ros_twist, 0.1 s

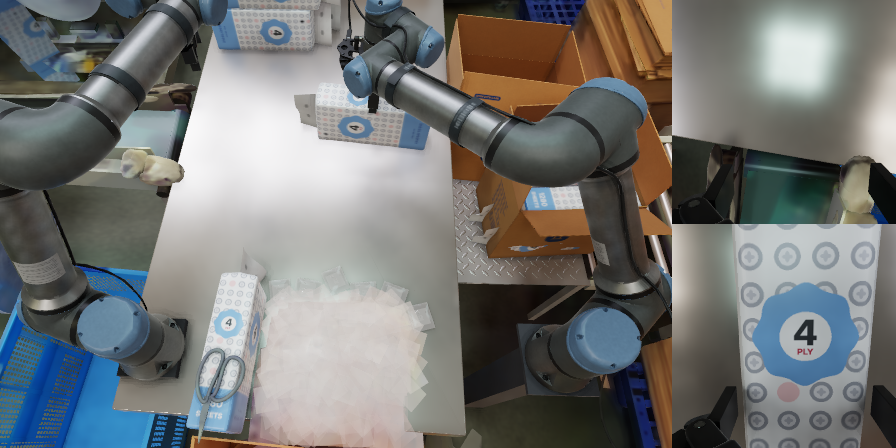R 647 -45 467, 0 1 -100, 99 -11 0, 88. L 660 402 595, 0 0 -100, -99 -15 0, 88. Camera -201 27 1415, 44 2 -90, 3 -100 -1

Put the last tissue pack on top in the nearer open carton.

right_twist: {linear: {x: -0.005, y: 0.000, z: -0.014}, angular: {x: 0.00, y: 0.00, z: 0.00}}
right_gripper: {position: 0.088}
left_twist: {linear: {x: 0.000, y: 0.000, z: 0.000}, angular: {x: 0.00, y: 0.00, z: 0.00}}
left_gripper: {position: 0.088}
